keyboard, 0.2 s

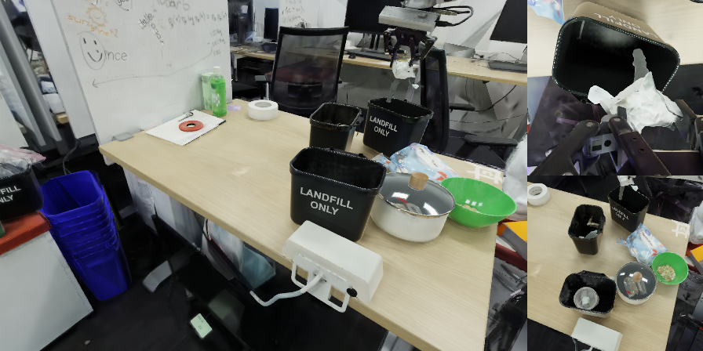R 414 173 886, 12 95 28, -75 -9 65, 49. Camera 468, 1 54 84, 100 -1 0

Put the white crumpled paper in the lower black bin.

> d15 f1 w4 e10 j1 x39
